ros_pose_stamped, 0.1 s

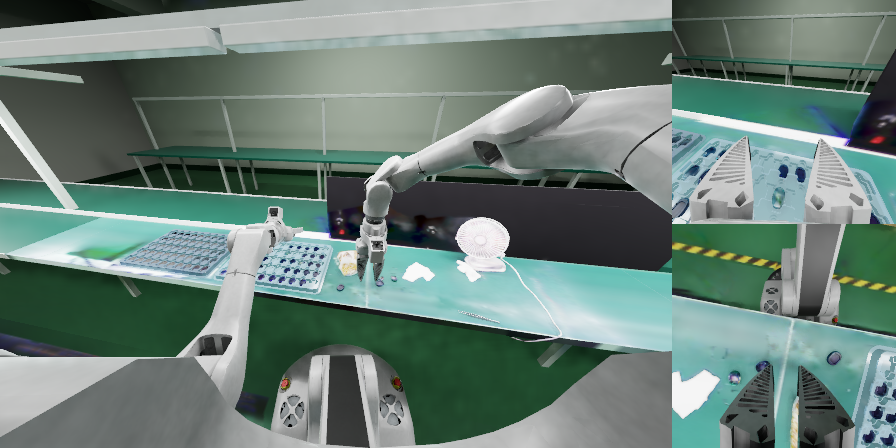R 285 -98 45, 1 0 -100, 2 100 0, 44. L 512 237 111, 89 0 -46, 1 -100 1, 119. Base. Camera -237 25 570, 87 -1 -50, -1 -100 0
right_pose: {position: {x: 0.2848, y: -0.0983, z: 0.0449}, orientation: {x: 0.009, y: 1.000, z: -0.001, w: 0.003}}
right_gripper: {position: 0.0440}
left_pose: {position: {x: 0.5125, y: 0.2370, z: 0.1111}, orientation: {x: 0.856, y: 0.006, z: 0.518, w: 0.002}}
left_gripper: {position: 0.1189}
base: {forward: 0.0000, left: 0.0000, turn_left: 0.000}

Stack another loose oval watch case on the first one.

right_pose: {position: {x: 0.2869, y: -0.1148, z: 0.0419}, orientation: {x: -0.028, y: 1.000, z: -0.003, w: 0.004}}
right_gripper: {position: 0.0456}
left_pose: {position: {x: 0.5125, y: 0.2370, z: 0.1110}, orientation: {x: 0.856, y: 0.006, z: 0.518, w: 0.002}}
